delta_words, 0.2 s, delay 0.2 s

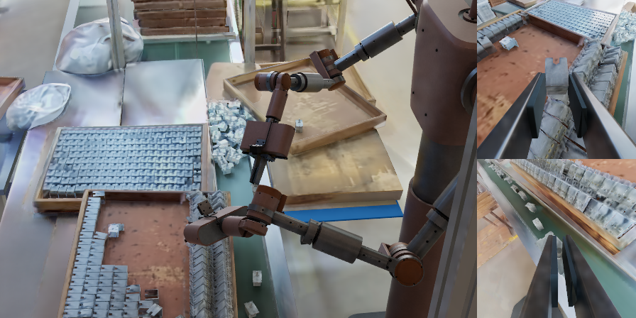R 46 1142 1472, -28 62 -73, -83 23 51, 5. L -99 1111 1255, -46 57 68, 82 -1 57, 20. Camera 1312, 0 59 81, 100 0 0

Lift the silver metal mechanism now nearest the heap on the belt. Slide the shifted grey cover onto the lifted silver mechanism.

R left 12 up 39 away 47 tipnear 22 cw 7 tipleft 3 close 5 L right 65 up 11 away 83 tipaway 4 cw 19 tipleft 1 close 6
